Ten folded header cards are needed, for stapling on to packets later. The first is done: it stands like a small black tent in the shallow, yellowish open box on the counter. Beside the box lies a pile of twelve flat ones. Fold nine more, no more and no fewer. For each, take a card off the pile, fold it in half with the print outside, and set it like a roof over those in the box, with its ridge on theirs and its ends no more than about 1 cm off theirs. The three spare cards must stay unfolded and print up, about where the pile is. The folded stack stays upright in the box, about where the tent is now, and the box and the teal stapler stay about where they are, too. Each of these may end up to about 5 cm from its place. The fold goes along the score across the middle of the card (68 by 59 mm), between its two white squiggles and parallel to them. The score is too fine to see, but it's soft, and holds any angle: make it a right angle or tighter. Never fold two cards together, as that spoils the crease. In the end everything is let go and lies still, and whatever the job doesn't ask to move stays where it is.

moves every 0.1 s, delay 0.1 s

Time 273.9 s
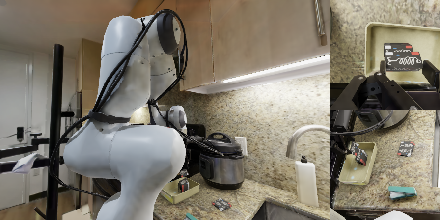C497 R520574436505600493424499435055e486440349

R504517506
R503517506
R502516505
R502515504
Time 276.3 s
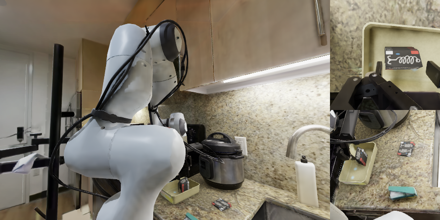C497 R521583436506600494424501435065e487442354

R499465499499500500513
R499459498499500501513
R499457498499500501512
R499457499
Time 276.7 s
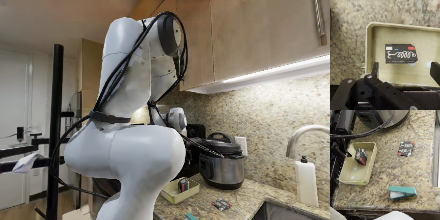C497 R521573436507600495424502435078e485439348

R500458499
R499459500
R500471500
R500483501
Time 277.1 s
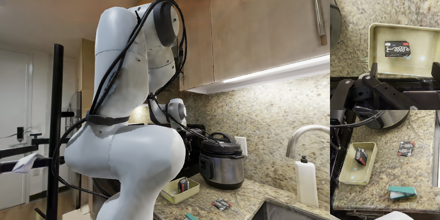C497 R521561436507600496424502435078e484437341

R500494501
R500499501497499501500
R500500502497499501500
R500500502497499501500
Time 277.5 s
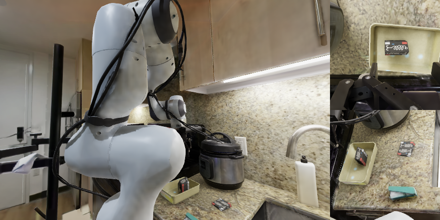C497 R520559435507600495424502435078e483437339

R500500503
R501501504
R501502504
R501502503
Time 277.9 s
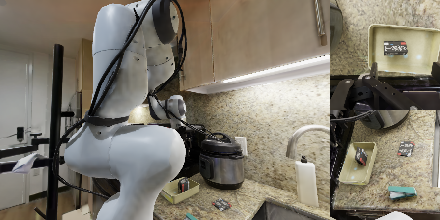C497 R520559436506600493424501435078e483437340

R500502501
hold
hold
hold
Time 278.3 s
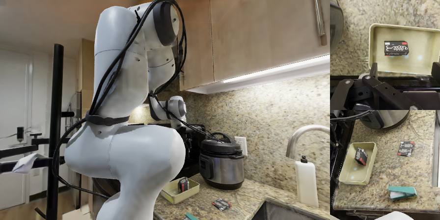C497 R521560436506600493424500435078e484437341

hold
hold
hold
hold
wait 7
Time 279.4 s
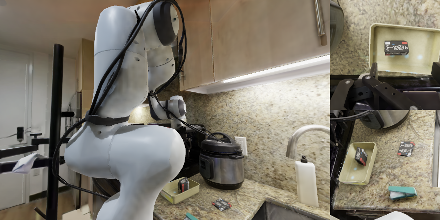C497 R521559437506600493424500435078e484437341

done
